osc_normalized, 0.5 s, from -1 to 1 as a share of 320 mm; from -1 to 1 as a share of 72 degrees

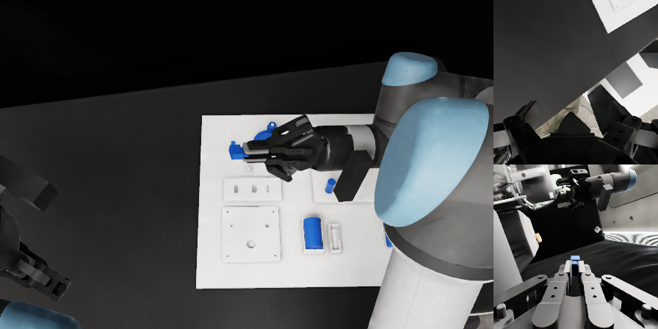R 482 -70 251, -1 96 26, 25 -25 93, 8. L 335 244 315, 1 -4 -100, -65 -76 2, 85. Camera 116 16 900, 47 -9 -88, -20 -98 0

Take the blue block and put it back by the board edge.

[-0.003, 0.000, 0.001, -0.005, -0.019, 0.002, 0.99, -0.004, 0.006, 0.001, 0.002, 0.006, -0.007, -0.99]
